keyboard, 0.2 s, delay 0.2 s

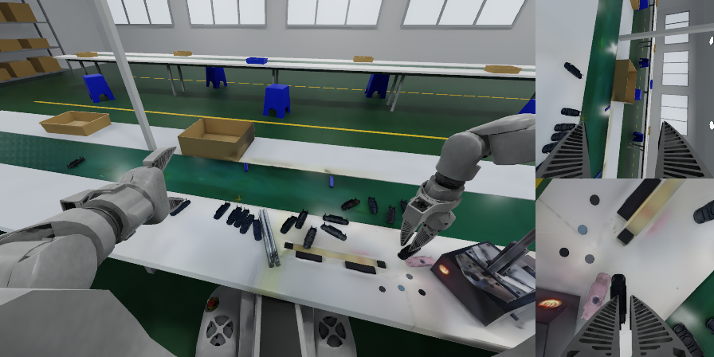R 428 551 412, 0 100 0, -48 0 88, 16. L -223 300 424, 0 33 94, -3 -94 33, 119. Base. Camera 577, 0 59 81, 100 0 0

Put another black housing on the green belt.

R> d1 x16
